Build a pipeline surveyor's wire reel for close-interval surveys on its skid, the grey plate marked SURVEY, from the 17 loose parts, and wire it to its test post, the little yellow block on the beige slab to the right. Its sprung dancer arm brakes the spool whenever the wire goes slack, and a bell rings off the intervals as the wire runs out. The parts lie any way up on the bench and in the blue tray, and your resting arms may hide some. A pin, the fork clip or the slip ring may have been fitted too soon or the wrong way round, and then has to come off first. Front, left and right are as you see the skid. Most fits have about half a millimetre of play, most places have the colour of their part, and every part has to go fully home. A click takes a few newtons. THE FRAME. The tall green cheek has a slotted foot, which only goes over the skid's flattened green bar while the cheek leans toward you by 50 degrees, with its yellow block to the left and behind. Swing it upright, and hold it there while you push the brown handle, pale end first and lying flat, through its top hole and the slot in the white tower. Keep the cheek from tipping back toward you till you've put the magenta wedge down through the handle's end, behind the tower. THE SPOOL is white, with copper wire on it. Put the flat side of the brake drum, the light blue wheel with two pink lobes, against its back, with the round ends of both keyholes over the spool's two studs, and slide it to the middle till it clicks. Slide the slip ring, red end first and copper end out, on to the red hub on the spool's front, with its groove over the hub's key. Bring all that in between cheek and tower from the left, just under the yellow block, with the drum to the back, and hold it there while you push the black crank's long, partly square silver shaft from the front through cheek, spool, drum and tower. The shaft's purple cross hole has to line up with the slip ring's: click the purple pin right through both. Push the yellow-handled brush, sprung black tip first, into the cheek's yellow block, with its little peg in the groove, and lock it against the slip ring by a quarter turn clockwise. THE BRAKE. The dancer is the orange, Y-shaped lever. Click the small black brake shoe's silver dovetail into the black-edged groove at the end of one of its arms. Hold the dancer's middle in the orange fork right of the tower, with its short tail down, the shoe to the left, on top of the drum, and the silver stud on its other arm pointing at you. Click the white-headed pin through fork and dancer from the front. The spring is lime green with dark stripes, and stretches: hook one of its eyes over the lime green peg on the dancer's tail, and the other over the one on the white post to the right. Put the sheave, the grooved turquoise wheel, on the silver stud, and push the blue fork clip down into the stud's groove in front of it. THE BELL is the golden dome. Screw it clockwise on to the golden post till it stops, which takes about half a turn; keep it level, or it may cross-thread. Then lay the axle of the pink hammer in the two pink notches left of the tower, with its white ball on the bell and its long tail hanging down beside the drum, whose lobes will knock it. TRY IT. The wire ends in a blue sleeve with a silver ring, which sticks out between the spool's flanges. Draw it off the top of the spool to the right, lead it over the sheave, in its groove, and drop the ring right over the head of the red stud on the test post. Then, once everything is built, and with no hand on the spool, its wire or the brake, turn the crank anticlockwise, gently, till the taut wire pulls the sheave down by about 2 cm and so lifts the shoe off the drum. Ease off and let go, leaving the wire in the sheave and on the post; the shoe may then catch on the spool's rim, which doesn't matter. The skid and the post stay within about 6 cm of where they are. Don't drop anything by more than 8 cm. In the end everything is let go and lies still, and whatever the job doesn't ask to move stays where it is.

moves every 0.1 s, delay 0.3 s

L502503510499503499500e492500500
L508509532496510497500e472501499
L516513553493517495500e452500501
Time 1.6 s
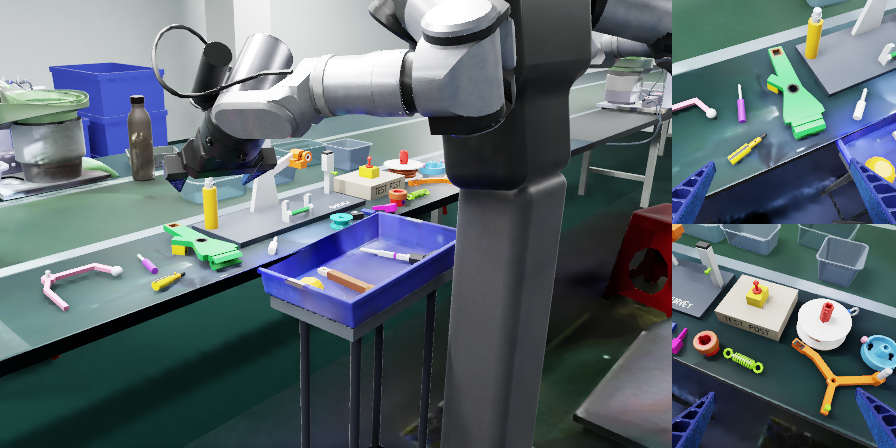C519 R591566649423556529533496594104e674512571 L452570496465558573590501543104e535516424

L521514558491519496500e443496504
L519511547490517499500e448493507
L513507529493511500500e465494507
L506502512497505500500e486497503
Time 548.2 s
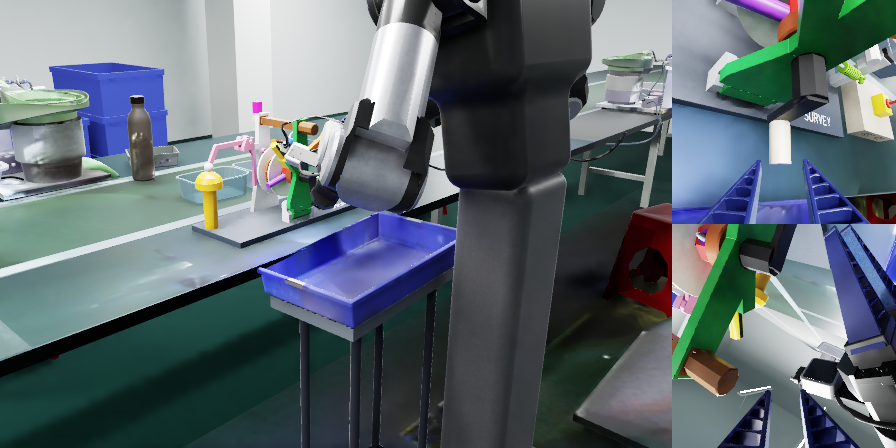C519 R500567571411538477540545420024e627547612 L497599576478553582549433556033e515552453

L499503505
L500503504
L500502503
L500502504
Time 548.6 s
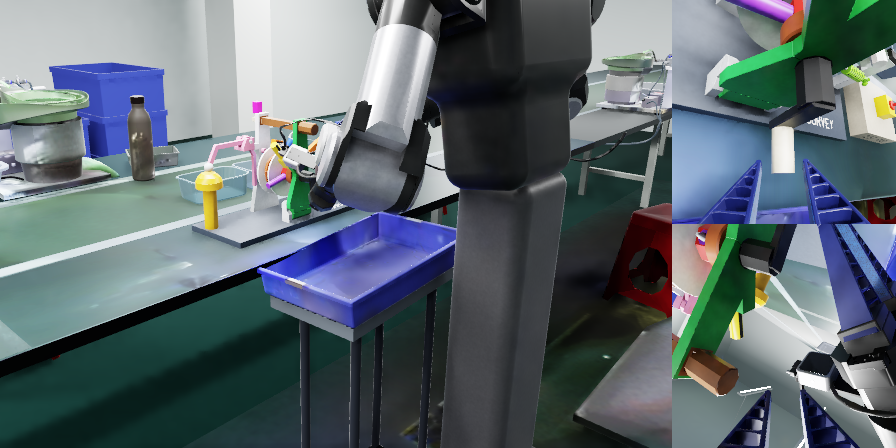C519 R500567571411538477540545420024e627547612 L497600578478553582549433556033e514553454

L500501503
L500501503
L499502503
L500502503
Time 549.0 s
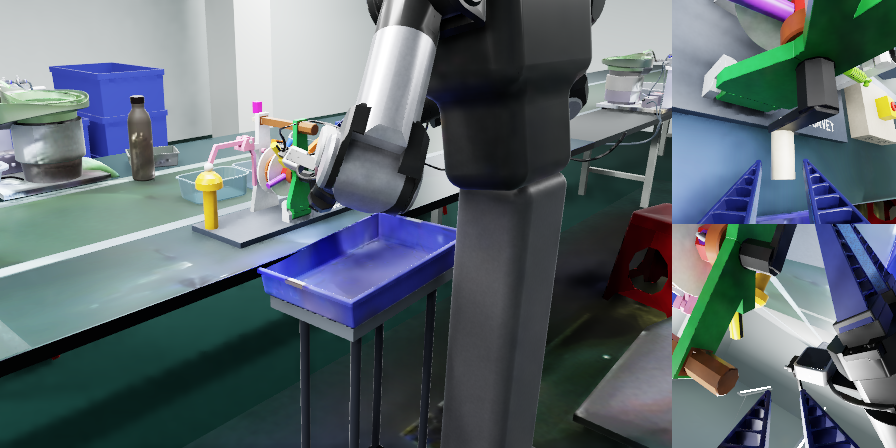C519 R500567571411538477540545420024e627547612 L496601579478553582549433556033e514554456

L500502503
L500502503
L499502503
L500501503
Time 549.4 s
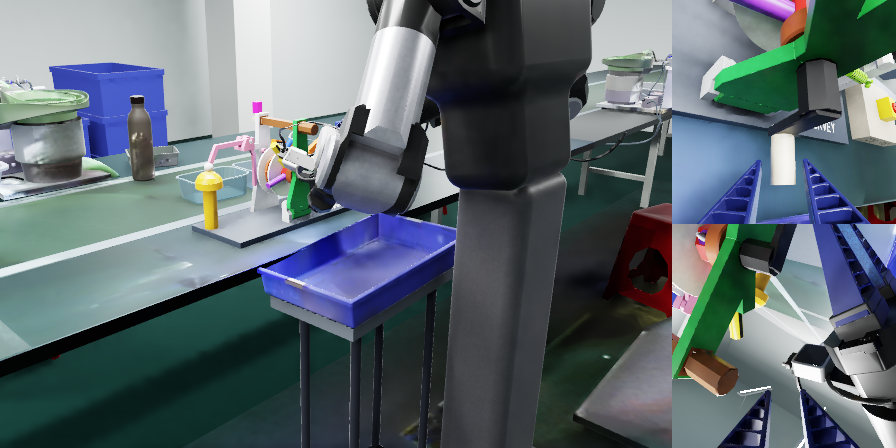C519 R500567571411538477540545420024e627547612 L496602580478553582549433556033e514554456

L500501504
L500502503
L500501501500501499466
L501500500500501499466
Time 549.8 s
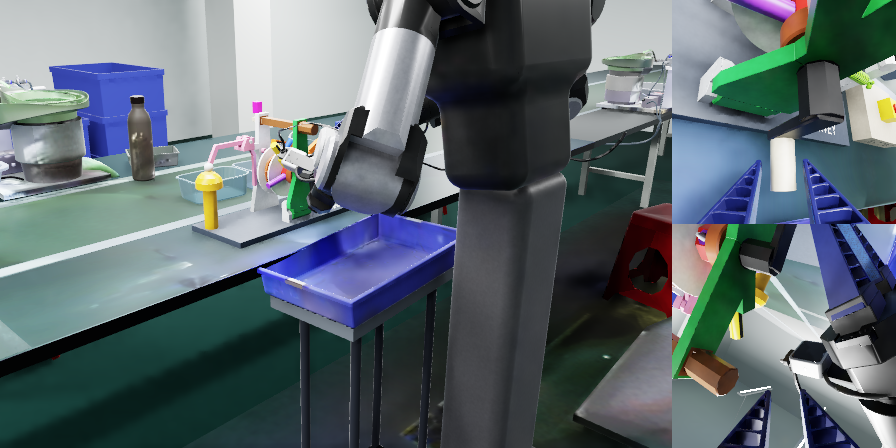C519 R500567571411538477540545420024e627547612 L496602581478553582549433556033e514555457

L500500500500500500480
L500500500500500500483
L500500500500500500483
L500500500500500500483
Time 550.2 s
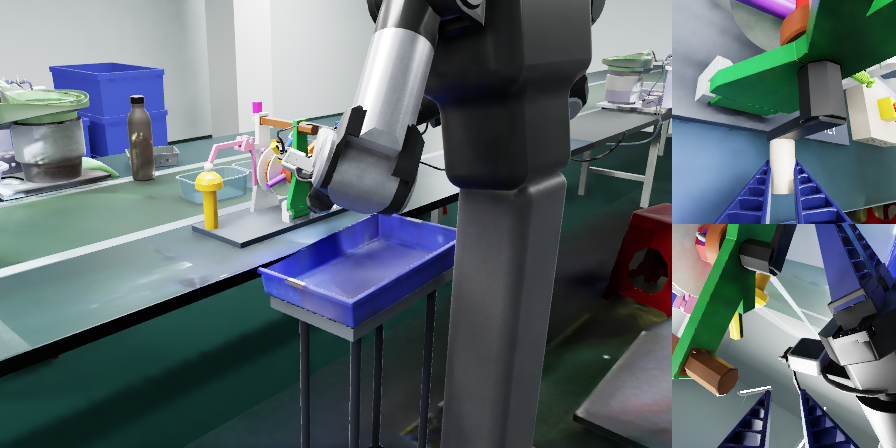C519 R500567571411538477540545420024e627547612 L496603581479553582549433556018e513555458

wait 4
L499500499
L498500497
L497500497
L497501497
L497500497
L497500496
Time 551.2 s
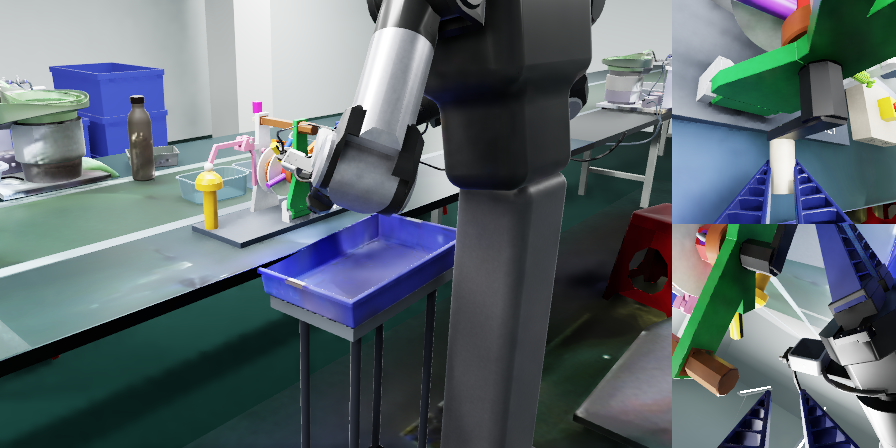C519 R500567571411538477540545420024e627547612 L496603581480553582549433556018e513555458

L497500497
L497500498
L497500497
L497500497
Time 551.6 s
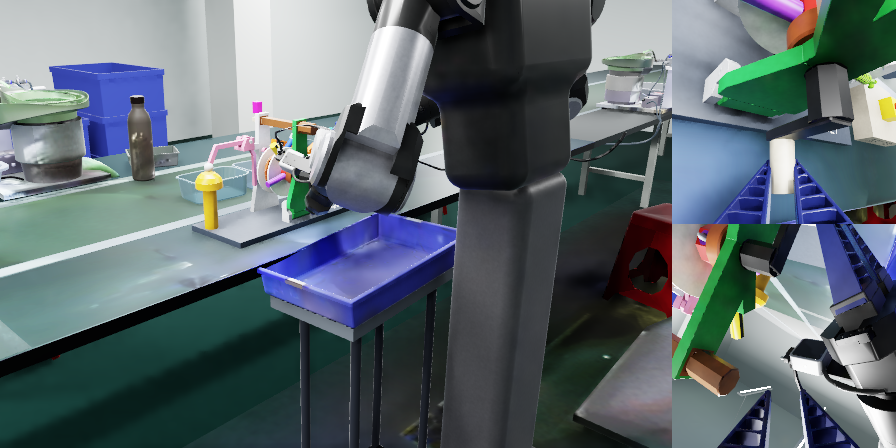C519 R500567571411538477540545420024e627547612 L495603580480553582549433555018e512554457

L497500497
L497500497
L497500497
L497500497
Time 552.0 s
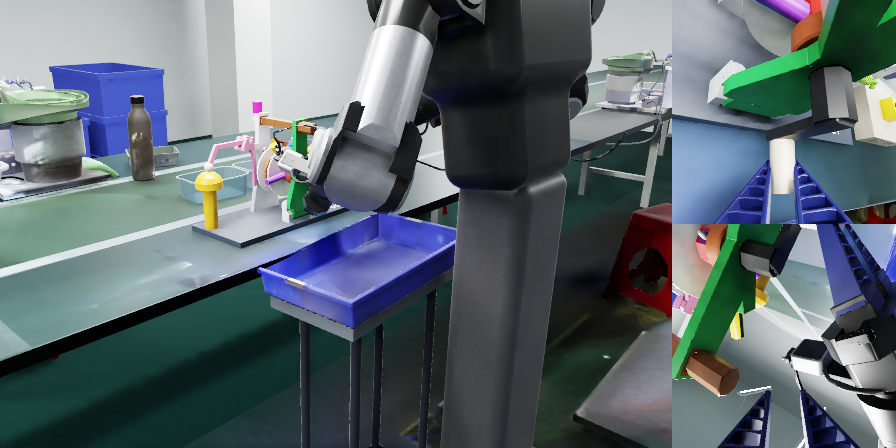C519 R500567571411538477540545420024e627547612 L494603579480553582549433555018e511553456

L497500497
L498500498
hold
hold
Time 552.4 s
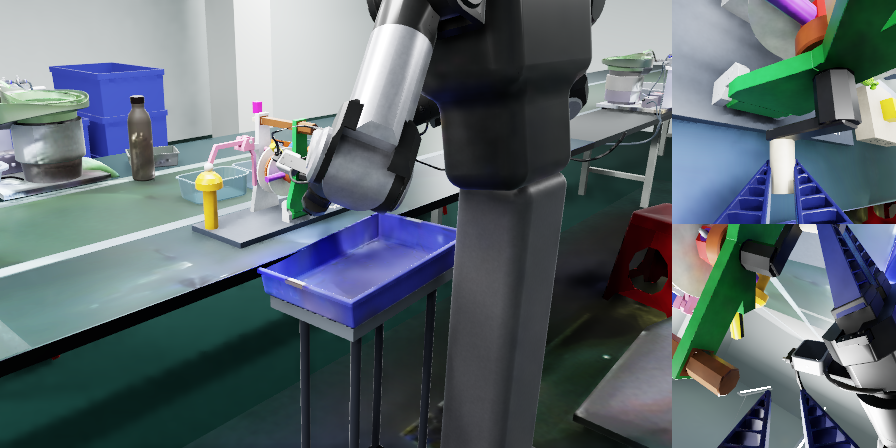C519 R500567571411538477540545420024e627547612 L493603578480553582549433555018e511553455

hold
L499500499500499500514
L499500499500500500513
L500500500500500500510
hold
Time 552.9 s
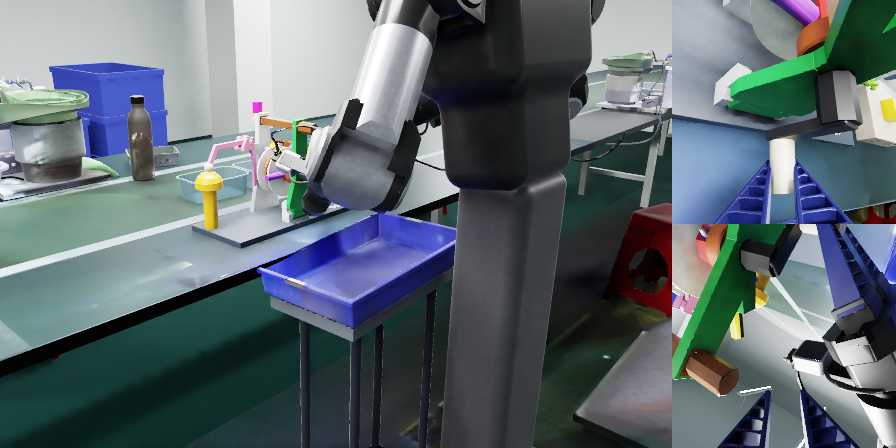C519 R500567571411538477540545420024e627547612 L493603578479553582549433556019e511552455

hold
hold
L501497495
L503494490
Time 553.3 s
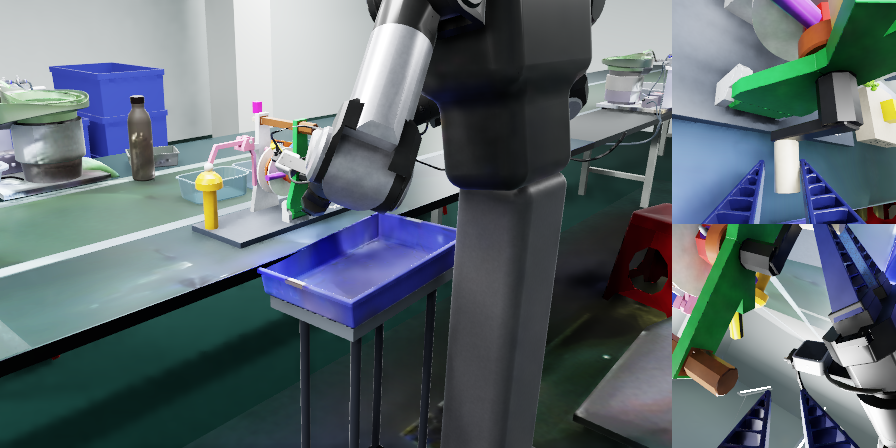C519 R500567571411538477540545420024e627547612 L493603578479553582549432556029e511552455

L503492488
L503492488
L503492488
L502495493
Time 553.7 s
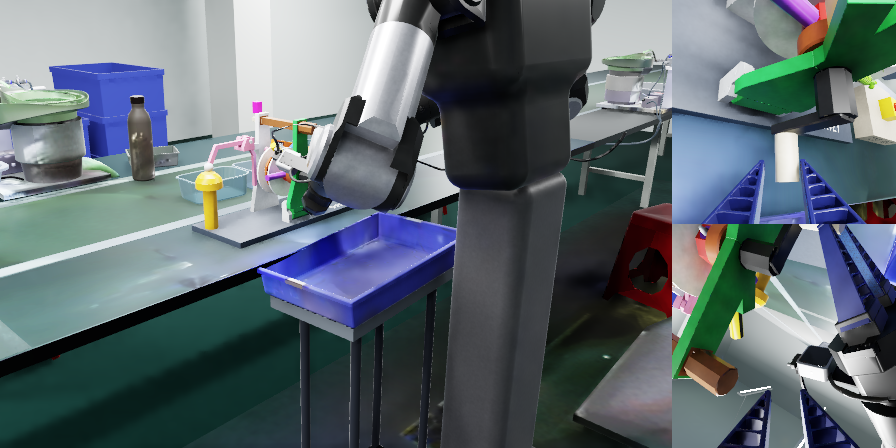C519 R500567571411538477540545420024e627547612 L494601575479553582549432556029e511551453

L501498498
hold
hold
L497499499e498498499
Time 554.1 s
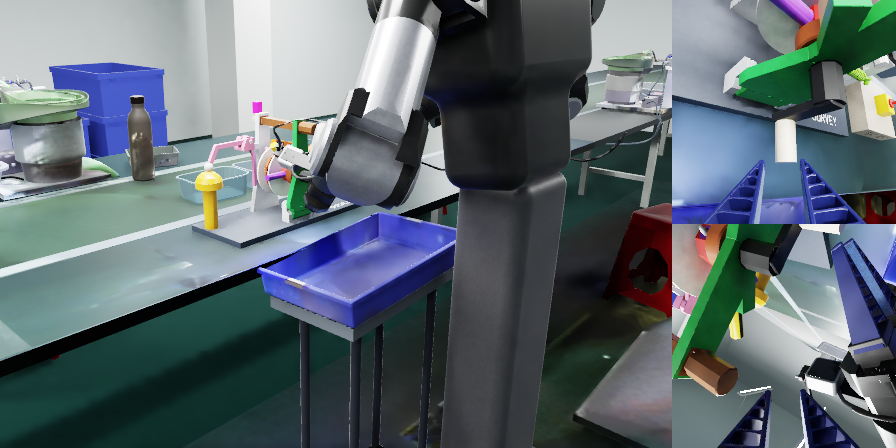C519 R500567571411538477540545420024e627547612 L495599572479553582549432556029e512549449

L491499494501500503500e499495495
L484499488501500506500e501491489
L477500480501500508500e502488485
L472497475501501511500e503483481
L468496469501501513500e503479479
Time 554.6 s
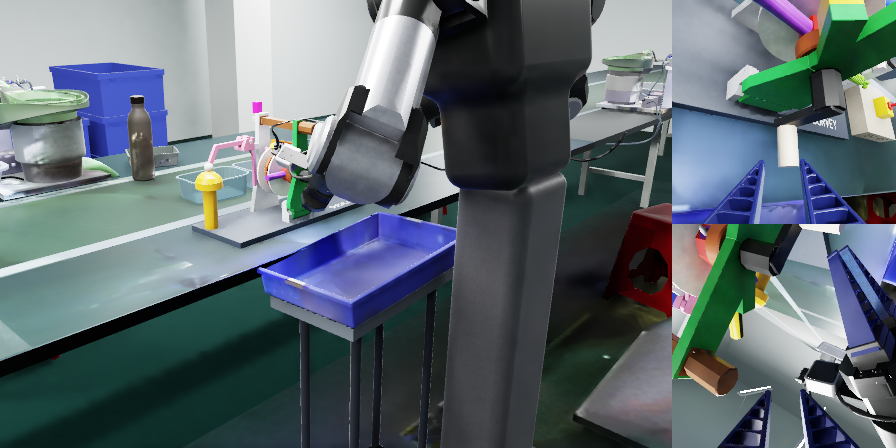C519 R500567571411538477540545420024e627547612 L492598570477551583551434555029e512546446

L468493465501502515500e503475477
L469491462500504517500e503472477
L473487460500507517500e503469477
L477483460500508518500e502466479
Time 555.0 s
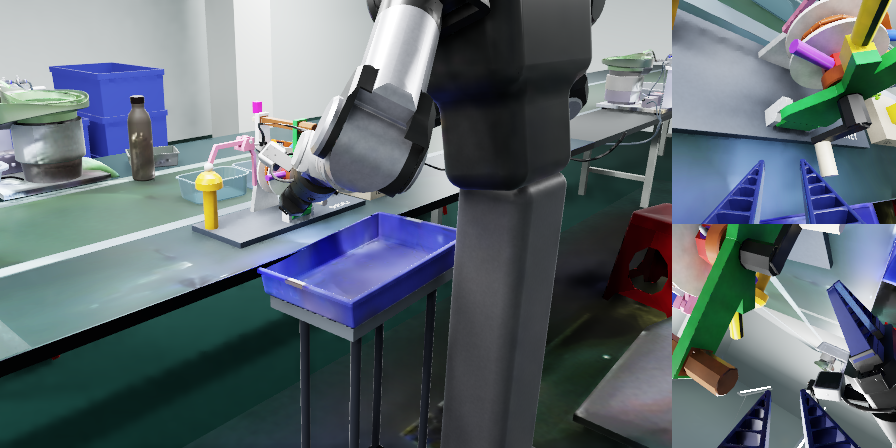C519 R500567571411538477540545420024e627547612 L479595558470544585564443552029e513538438

L482480461500510519500e502465481
L489478464499512519500e499464484
L494477466499513517500e498463487
L501476470499514515500e497465490
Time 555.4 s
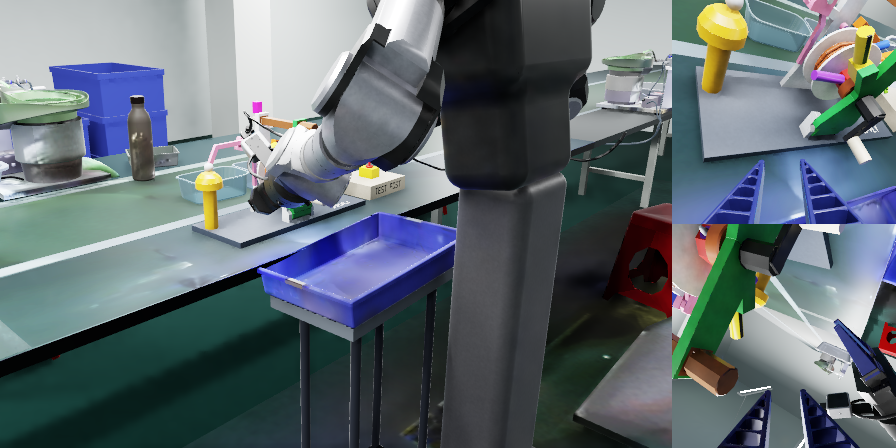C519 R500567571411538477540545420024e627547612 L471589544470535589581460543029e514527430

L506478474499515515500e496467493
L510479478500515513500e495470495
L511482481500514510500e495474497
L511484485500513508500e495478499
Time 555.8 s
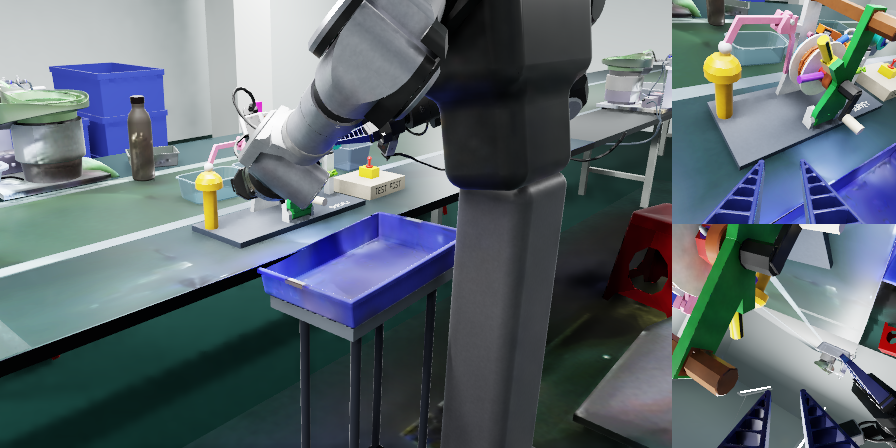C519 R500567571411538477540545420024e627547612 L470578532481529594595482525029e513512425

L510487488500511507500e495482500
L508491491500508505500e496486500
L505495494500504503500e498492500
L501498498e500497500
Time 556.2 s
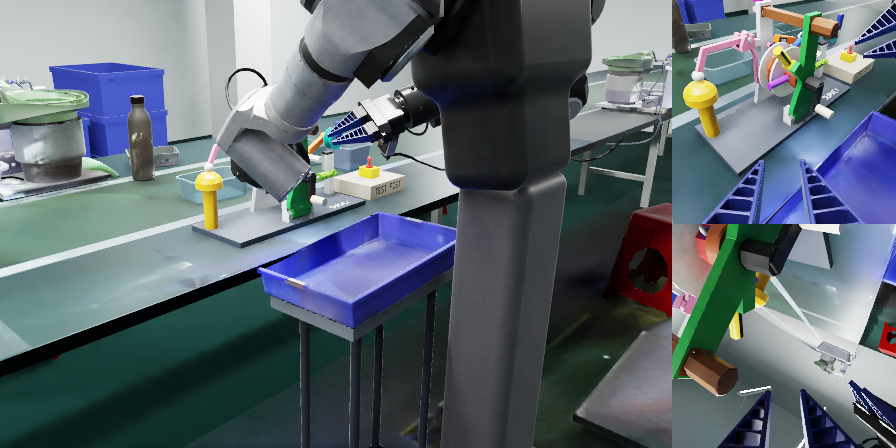C519 R500567571411538477540545420024e627547612 L476570524498527596600498503029e511502424

hold
hold
hold
hold
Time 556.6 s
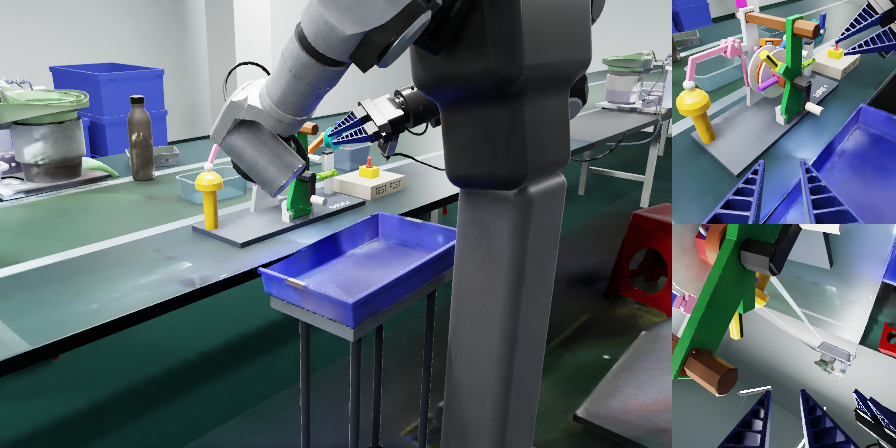C519 R500567571411538477540545420024e627546613 L477569523501527596600500499029e510499424

R502504500507497500500e498496505
R506515503525490499500e491484522
R511526515544482497500e483467539
R513527531553479496500e481456544
R512520542549483497500e485456536
R508510534533489499500e491468522
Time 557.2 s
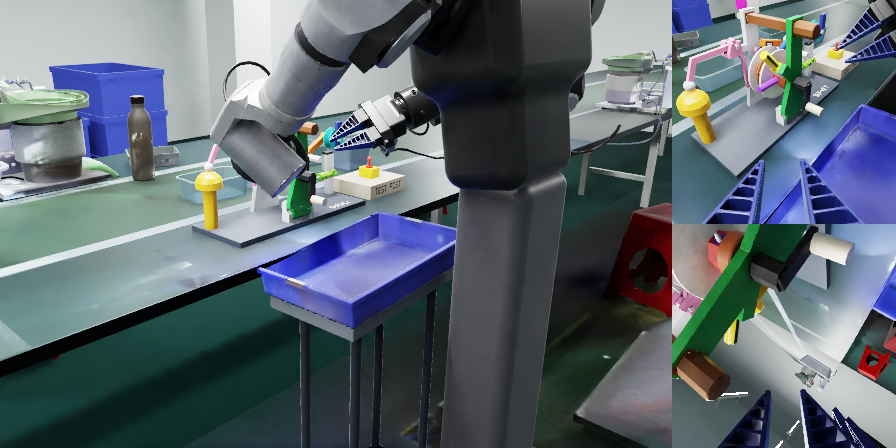C519 R503573574415548480551568447024e625540620 L477569523501527596600500499029e510499424

R503503514513495499500e496486509
hold
hold
hold
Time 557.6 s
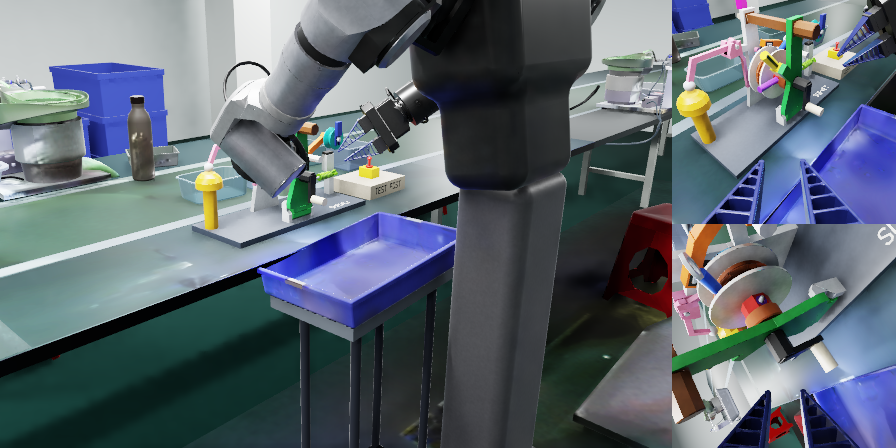C519 R506579587419558492558581494024e620527630 L477569523501527596600500499029e510499424

hold
R496500502501501500500e496502500
R487502511504504498500e484504501
R476502520506508496500e469505502
R468499525509510496500e456503502
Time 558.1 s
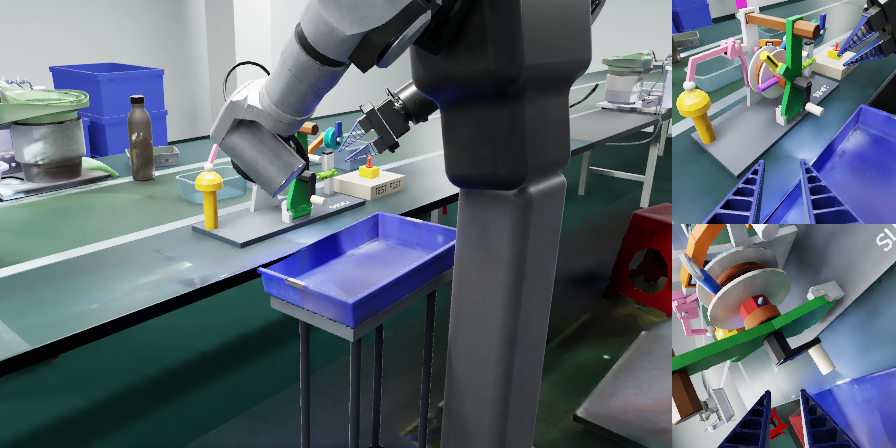C519 R505579587419558492558581494024e617527631 L477569523501527596600500499029e510499424

R464495526511511495500e449500500
R466490525511512495500e446496498
R470485521511511497500e450492496
R478486515509509498500e461491495
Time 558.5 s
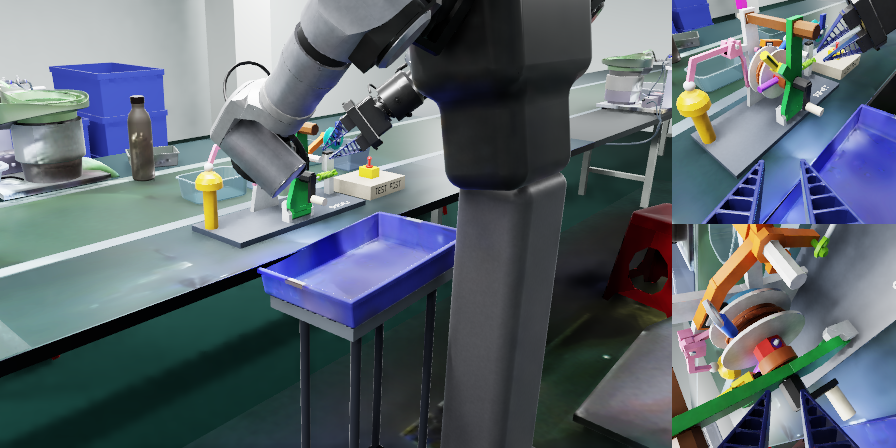C519 R494579597423563511563577496024e604528631 L477569523501527596600500499029e510499424

R487490508506506499500e475494496
R495496503502502499500e490497498
hold
hold
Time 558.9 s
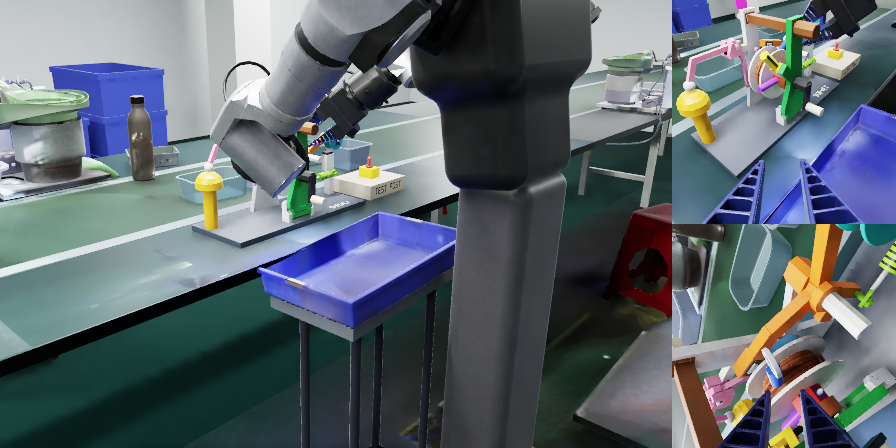C519 R484573604428563529565576497024e588526630 L477568523501527596600500499029e510499424

hold
hold
R497502501502500500500
R495503502503500499500
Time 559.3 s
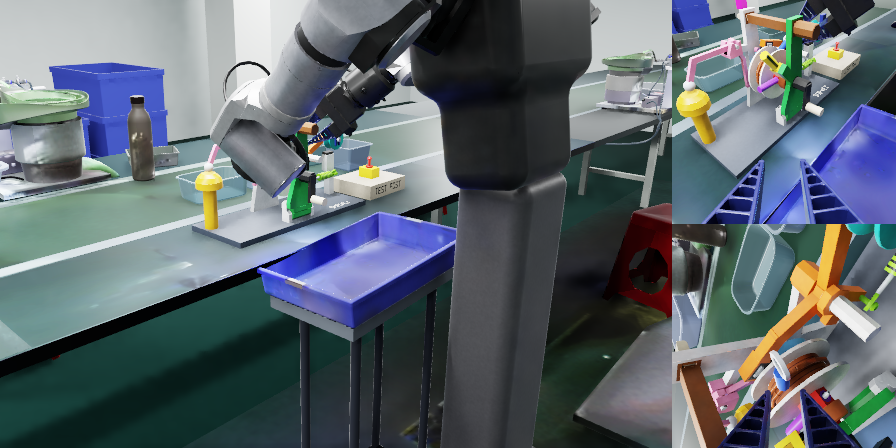C519 R484573604428563529565576497024e586525629 L477568523501527596600500499029e510499424

R494504500503500498500
R494503500502500498500
R495504500e491491501
R496504502e493490502
R497503503
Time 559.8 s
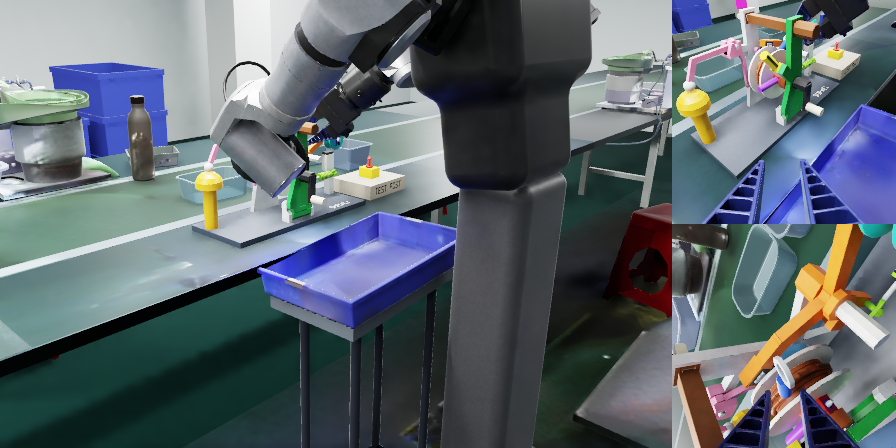C519 R482574605429563532566575499024e583525629 L477568523501527596600500499029e510499424

R498503502501500499500
R498503501
R497503500
R498503500
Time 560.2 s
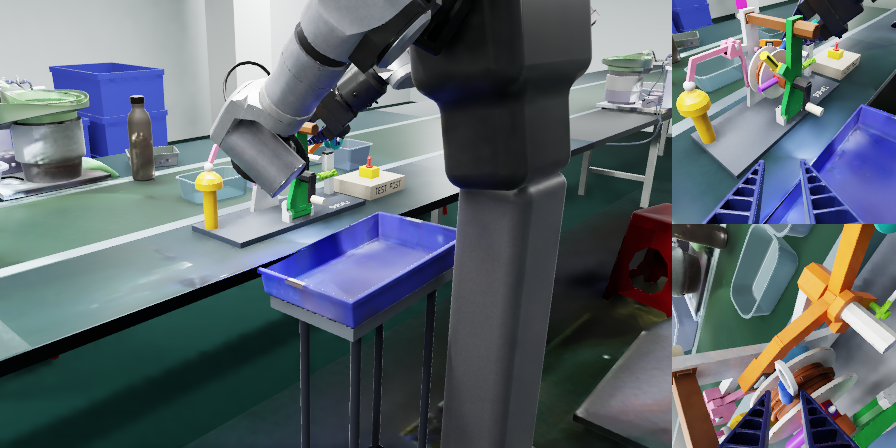C519 R480576606430564532567574500024e581523629 L477568523501527596600500499029e510499424

R498502499e495492502
R498503499e494490502
R498502502
R498503502
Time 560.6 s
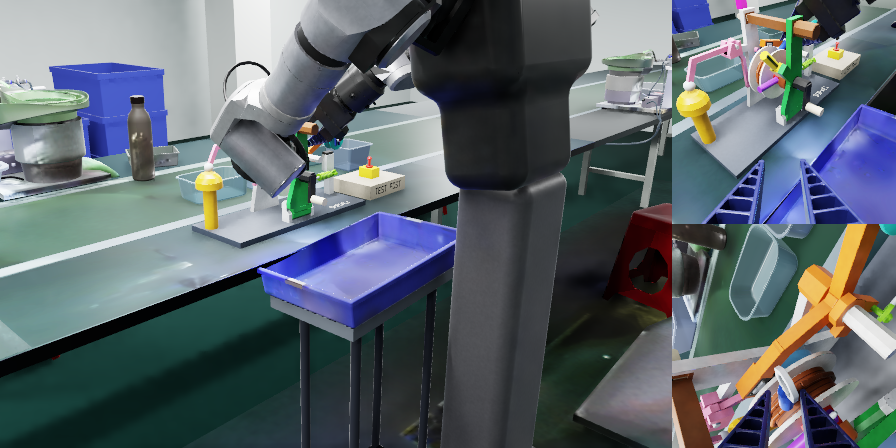C519 R479576606430564532567574500024e580523628 L477568523501527596600500499029e510499424

R498503502
R498503501
R498503500
R498503500
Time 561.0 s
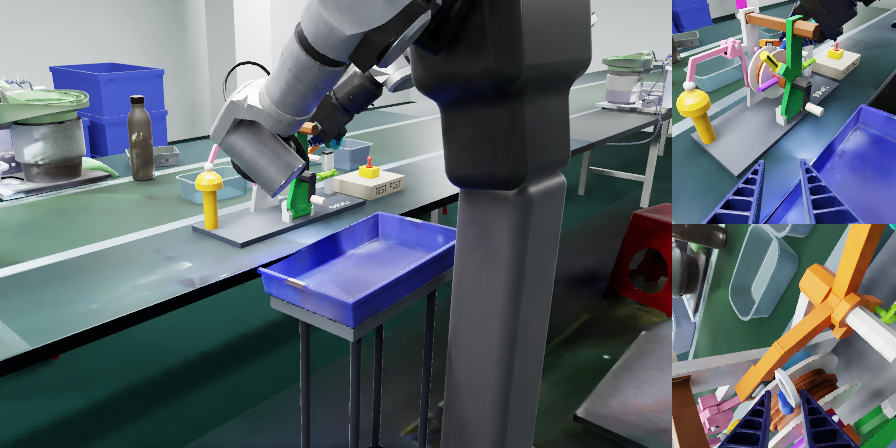C519 R478577606430564532567574500024e579521629 L477568523501527596600500499029e510499424

R498502500e496494501
R499502499501500500477e496494501
R500500500501500500477
R501501500500500500489
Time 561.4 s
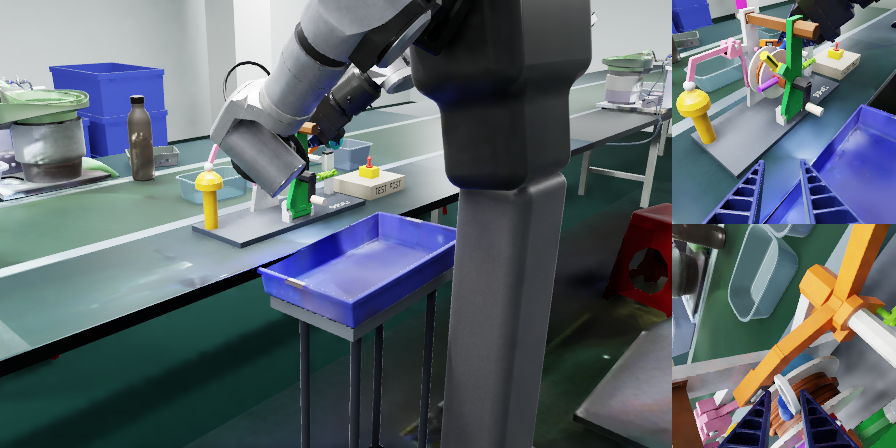C519 R477578606430564532567574500024e578521629 L477568523501527596600500499029e510499424

R501501500500500500489
R501501500500500500489
hold
hold
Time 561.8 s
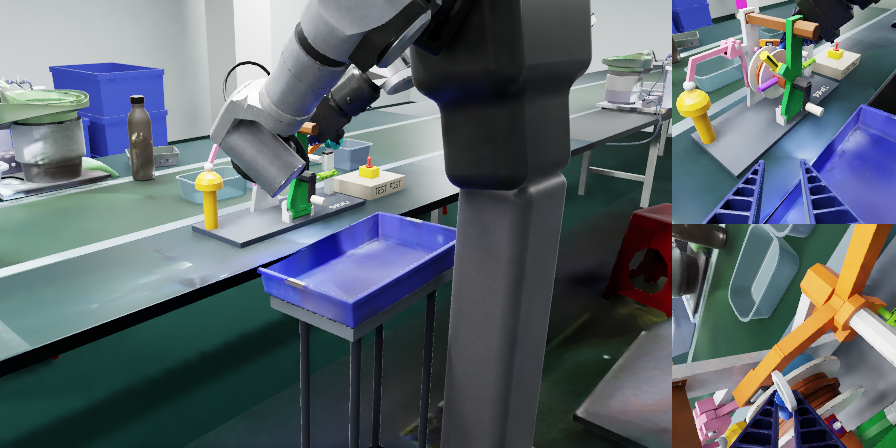C519 R477578606430563533567574501012e578519629 L477568523501527596600500499029e510499424

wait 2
R503497504498500501490
R506493508497500502490
R506490510497501503490
R505490509498501503490
R506490510498500503490
R506490511497500503490
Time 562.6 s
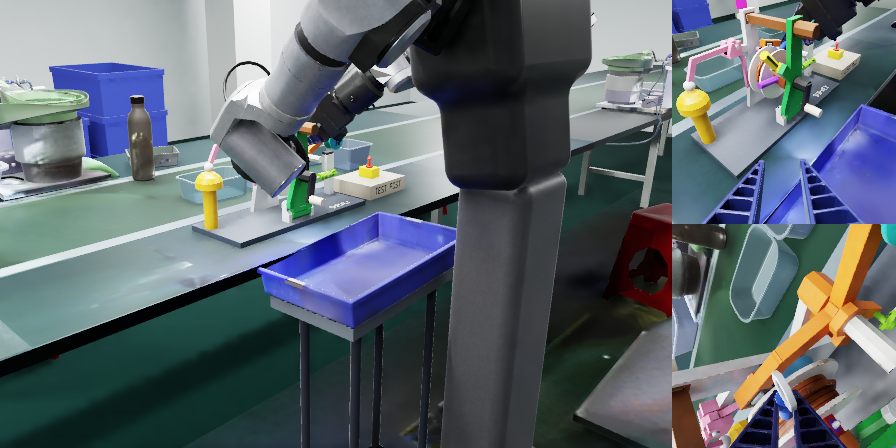C519 R479577609429563531566575498012e582518631 L477568523501527596600500499029e510499424

R506490512497501503490
R505490510498501503490
R506491511498501503490
R507491511498500503490
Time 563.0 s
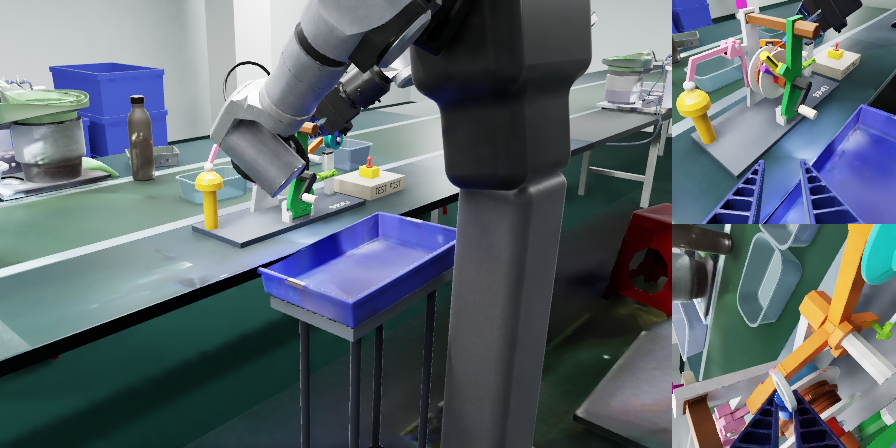C519 R482574612426562528563577496012e588516634 L477568523501527596600500499029e510499424

R507492512499501502490
R506492511499501502490
R507492511498500502490
R508493513
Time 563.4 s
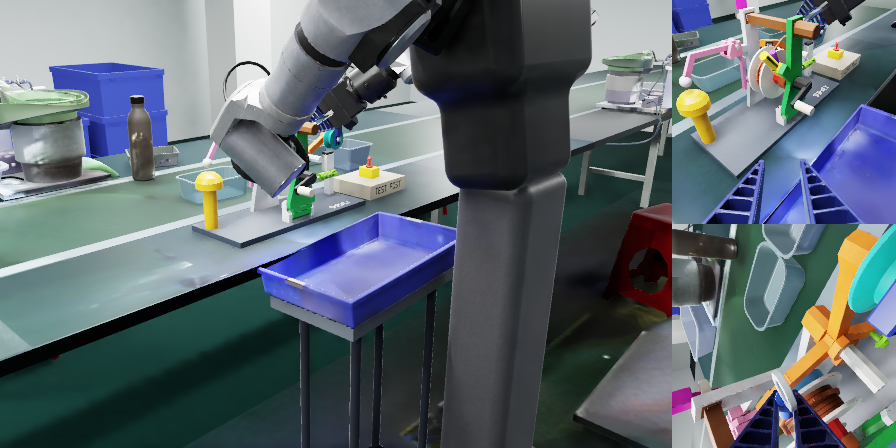C519 R485571616425560527560579493012e594514636 L477568523501527596600500499029e510499424

R508494512499501502490
R508494510
R508495512
R508494512499500501490
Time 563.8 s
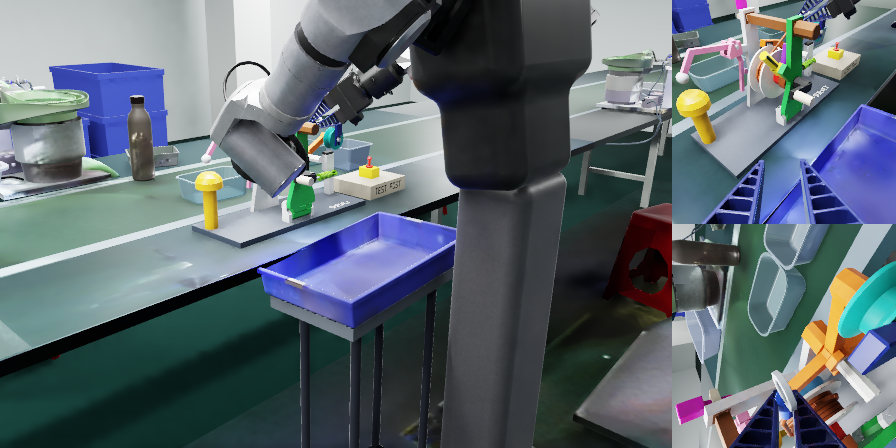C519 R488568620423559526558581490012e601511638 L477568523501527596600500499029e510499424

R509494512
R508494512500500502490
R508495511499500502490
R509496512
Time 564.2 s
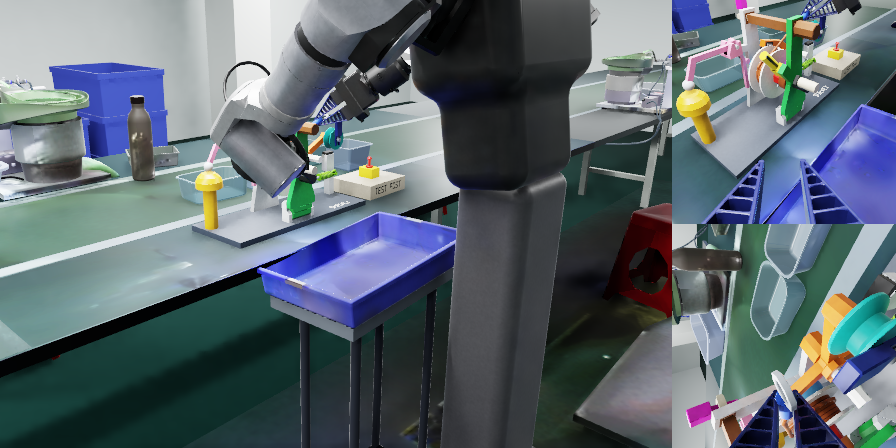C519 R492567625423558525558581489012e606508639 L477568523501527596600500499029e510499424

R508495513499501501490
R508495512e515498499
R509495512499501502490e516499498
R508496512498501503490
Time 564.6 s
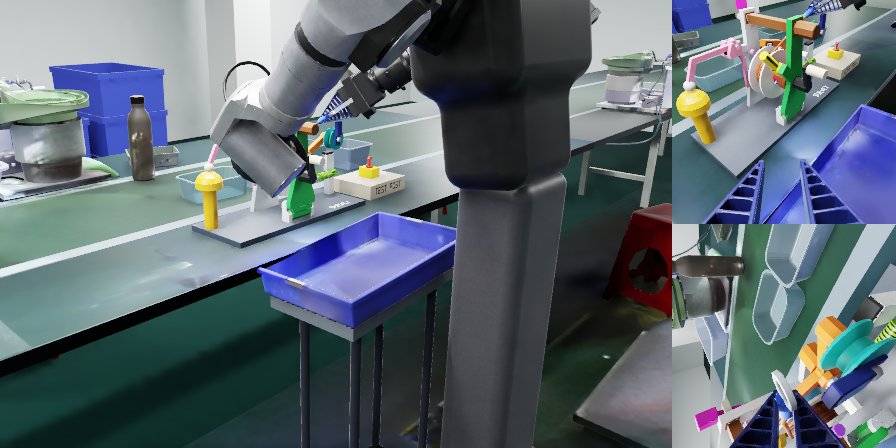C519 R496565629422557524556582488012e613506639 L477568523501527596600500499029e510499424

R509497513498501503490
R508497513498501503490
R509497513498501503490
R509498513497501503490
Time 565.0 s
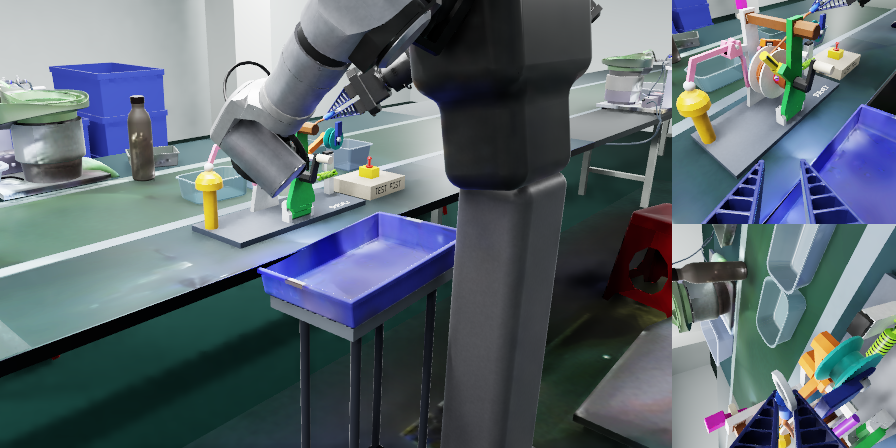C519 R500564633420556522553583485012e619504638 L477568523501527596600500499029e510499424

R509499514497501503490
R508498514498501503490
R509499514497501504490
R509500514496501504490
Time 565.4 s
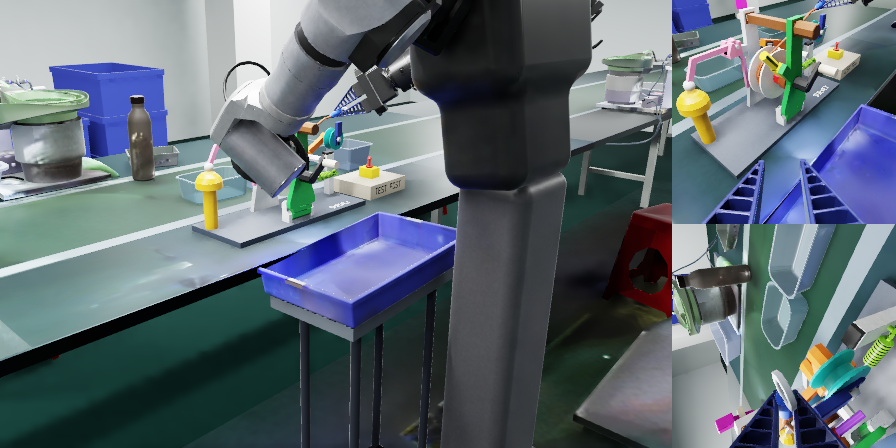C519 R503564636418553520550585480012e625503637 L477568523501527596600500499029e510499424

R510502515496501504490
R508500513497501504490e514509494
R509504513496501504490e514513493
R507505512495501505490
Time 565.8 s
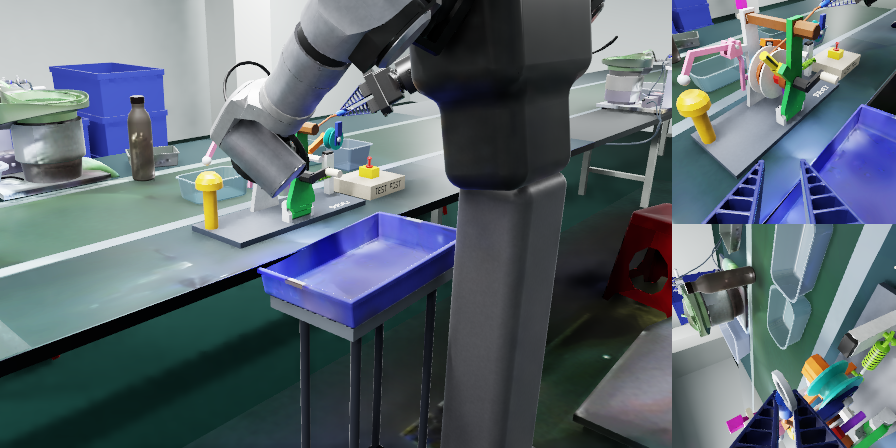C519 R506564640415550518545586476012e629503636 L477568523501527596600500499029e510499424

R508507513495502505490
R506505510496501504490
R505507509496501504490
R505509509495501505490
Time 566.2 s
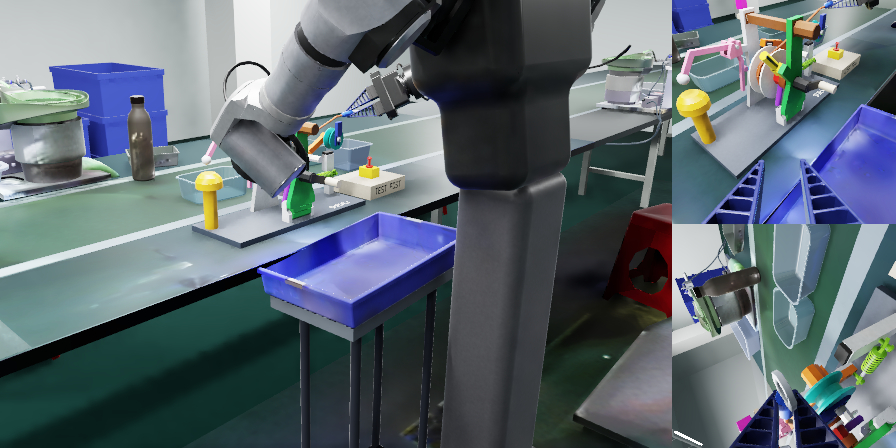C519 R510566644412545515540587470012e634507633 L477568523501527596600500499029e510499424

R506512509494502506490
R505510509495502505490
R505510508496501504490
R505510509497501504490
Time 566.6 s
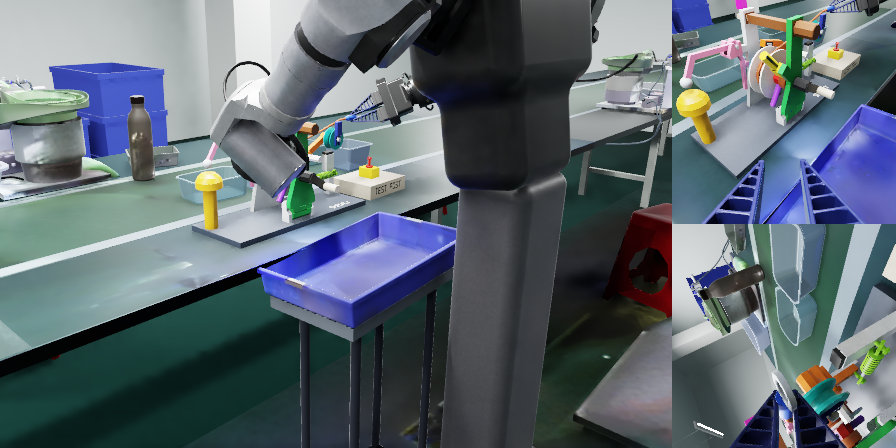C519 R512569647409540512534587463012e637512631 L477568523501527596600500499029e510499424

R505512509496501504490
R505511509496501504490
R505512509497501503490
R506513509e496504501
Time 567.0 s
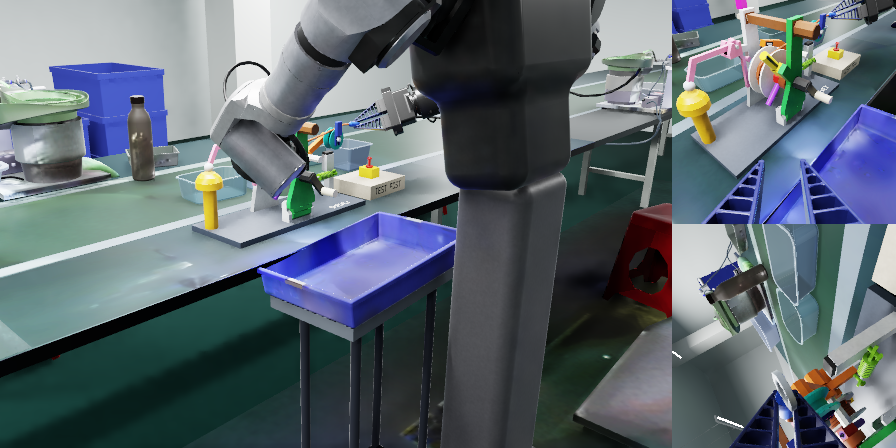C519 R514574649407534510527586456012e637518628 L477568523501527596600500499029e510499424

R507514508499501501490e495502502
R506512508498501502490
R505512508
R505512508
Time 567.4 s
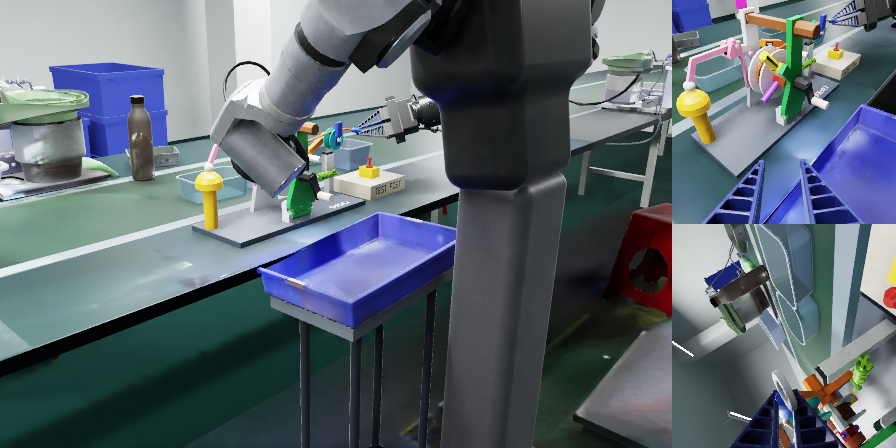C519 R516578651406531509524585453012e636521627 L477568523501527596600500499029e510499424

R506511508
R505510507
R503507506
R503507505
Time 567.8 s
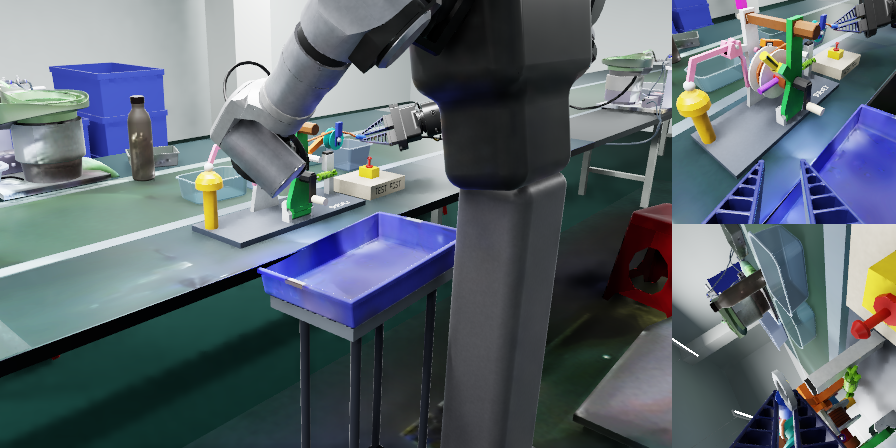C519 R519583654405530509522585452012e635524627 L477568523501527596600500499029e510499424

R503507505
R504508505
R503506505
R503506505
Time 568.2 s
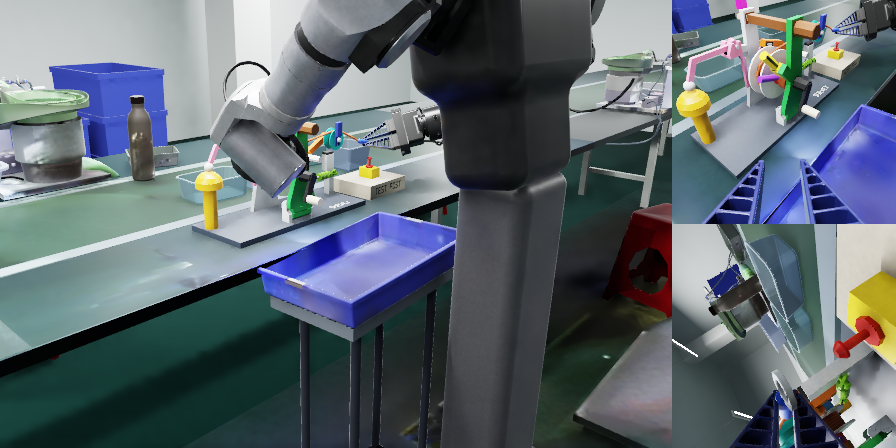C519 R520586656405530509522585452012e634525627 L477568523501527596600500499029e510499424

R502505504
R502505504
R502504504
R501503503
